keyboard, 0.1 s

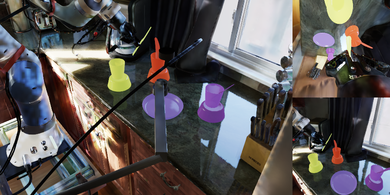R -41 512 1092, 64 77 -3, 21 -14 97, 16. Camera 746, 0 60 80, 100 0 0

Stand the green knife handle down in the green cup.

> a12 w2 k1 q1 l1 x16
